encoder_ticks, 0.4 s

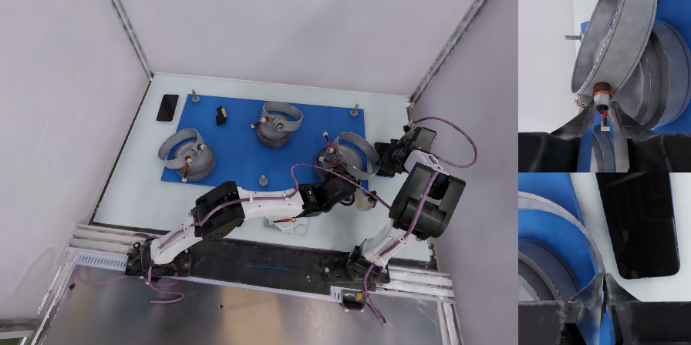R joints -28 99 57 -16 -18 5, 363 -428 56, 59 4 -81, -34 -89 -30, 5. L joints -73 139 108 4 -28 61, 296 -269 122, 69 -61 -39, -47 5 -88, 17. Camera -149 -25 937, 47 3 -88, 3 -100 -1
1731,3173,2700,1864,1844,2100,5,1219,3630,3276,2090,1735,2737,17

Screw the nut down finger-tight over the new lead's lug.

1733,3173,2702,1856,1843,2102,0,1220,3631,3278,2091,1739,2729,56
